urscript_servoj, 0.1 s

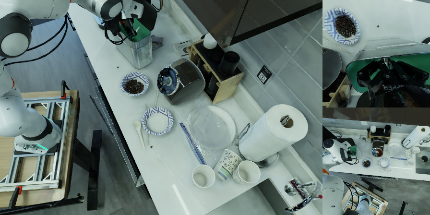R joints 28 12 17 -113 -5 132 17, 441 440 155, 6 7 -100, -50 87 4, 12. Camera 544 -410 988, 3 46 -89, 100 -6 0
servoj([0.4900, 0.2179, 0.3054, -1.9805, -0.0873, 2.3009, 0.3047])
rq_move(219)

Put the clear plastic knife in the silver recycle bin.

servoj([0.5076, 0.2843, 0.3028, -1.9143, -0.1073, 2.2575, 0.3821])
rq_move(255)
